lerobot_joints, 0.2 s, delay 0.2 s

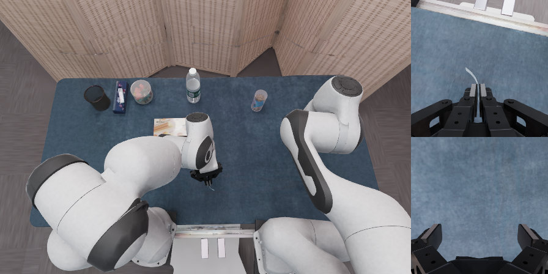R joints 0 -41 0 -155 0 112 46, 319 -247 290, -4 -1 -100, -100 1 4, 85. L joints -37 -13 3 -166 -30 132 105, 182 46 102, -44 -16 -88, -35 94 0, 3. Camera -8 54 1109, 35 2 -94, 9 -100 1
{"right_j1.pos": 0.2, "right_j2.pos": -40.7, "right_j3.pos": 0.5, "right_j4.pos": -154.7, "right_j5.pos": 0.1, "right_j6.pos": 111.8, "right_j7.pos": 46.0, "right_grip.pos": 100, "left_j1.pos": -36.7, "left_j2.pos": -12.7, "left_j3.pos": 3.0, "left_j4.pos": -165.7, "left_j5.pos": -30.0, "left_j6.pos": 131.8, "left_j7.pos": 104.8, "left_grip.pos": 3}

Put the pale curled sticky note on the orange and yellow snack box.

{"right_j1.pos": 0.2, "right_j2.pos": -40.7, "right_j3.pos": 0.5, "right_j4.pos": -154.7, "right_j5.pos": 0.1, "right_j6.pos": 111.8, "right_j7.pos": 46.0, "right_grip.pos": 100, "left_j1.pos": -32.8, "left_j2.pos": -11.1, "left_j3.pos": 7.0, "left_j4.pos": -160.7, "left_j5.pos": -23.7, "left_j6.pos": 127.3, "left_j7.pos": 106.6, "left_grip.pos": 0}
